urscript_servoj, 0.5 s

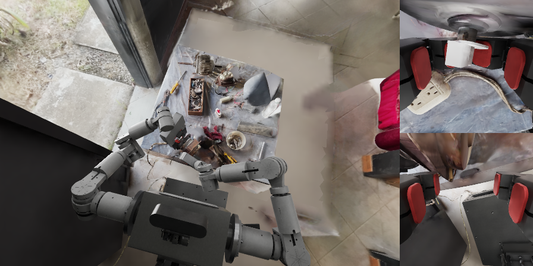R joints 5 113 144 88 78 -43 -42, 303 81 54, 16 25 -96, -31 -91 -29, 106. L joints -136 -93 143 -82 -42 109 48, 436 181 21, -5 -10 -99, -93 37 1, 1. Camera 128 -36 1303, 30 7 -95, 23 -97 0
servoj([0.0827, 1.9693, 2.5155, 1.5290, 1.3590, -0.7468, -0.7247]) # right
rq_move(0) # right
servoj([-2.3779, -1.6258, 2.4889, -1.4375, -0.7293, 1.8942, 0.8321]) # left
rq_move(252) # left

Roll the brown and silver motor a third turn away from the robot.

servoj([0.0537, 1.9518, 2.5419, 1.5275, 1.3045, -0.8339, -0.9047]) # right
servoj([-2.3367, -1.6139, 2.4621, -1.5110, -0.6837, 1.9261, 0.6348]) # left
rq_move(255) # left
